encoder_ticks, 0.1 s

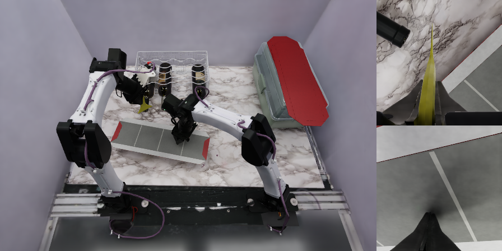R joints 52 125 110 -67 0 84, 245 77 82, 6 10 -99, -52 -85 -12, 0. L joints -3 104 101 -67 27 51, 392 239 184, 28 -45 -85, -85 -52 0, 7. Camera -110 43 852, 49 -1 -87, -1 -100 0
2644,3471,3299,1281,2053,3008,0,2011,3234,3197,1290,2351,2624,7

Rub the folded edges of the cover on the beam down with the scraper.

2645,3482,3291,1284,2059,3004,0,2001,3280,3234,1263,2334,2598,0
